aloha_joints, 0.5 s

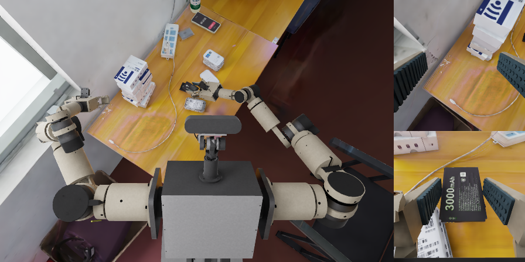R joints 9 102 50 -41 54 43 -36, 568 65 72, 43 68 -59, 85 -53 0, 48. L joints -50 61 -52 -117 -77 133 -72, 410 447 291, 57 1 -82, 2 -100 1, 76. Camera -20 50 1215, 30 -1 -95, 0 -100 1
[-0.872, 1.057, -0.912, -2.035, -1.352, 2.316, -1.249, 1.00, 0.165, 1.773, 0.873, -0.720, 0.934, 0.747, -0.629, 0.64]

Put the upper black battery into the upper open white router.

[-0.872, 1.057, -0.912, -2.035, -1.352, 2.316, -1.249, 1.00, 0.185, 1.548, 0.621, -0.901, 1.398, 0.857, -0.876, 0.57]
